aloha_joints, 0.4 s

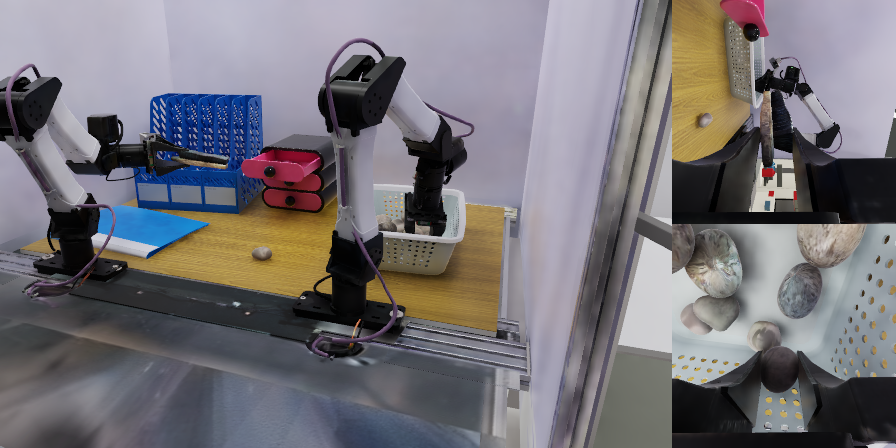R joints -24 86 51 -44 -12 -35, 241 -396 54, 26 10 -96, 21 -98 -5, 33. L joints 12 64 15 45 67 -87, 248 186 207, 57 -82 -3, 2 -2 100, 32. Camera -763 -522 493, 89 28 -36, 31 -95 0
[0.208, 1.112, 0.262, 0.792, 1.165, -1.526, 0.38, -0.423, 1.493, 0.894, -0.762, -0.202, -0.611, 0.40]

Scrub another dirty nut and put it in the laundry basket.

[0.208, 1.112, 0.262, 0.792, 1.165, -1.526, 0.00, -0.417, 1.501, 0.911, -0.699, -0.191, -0.595, 0.00]
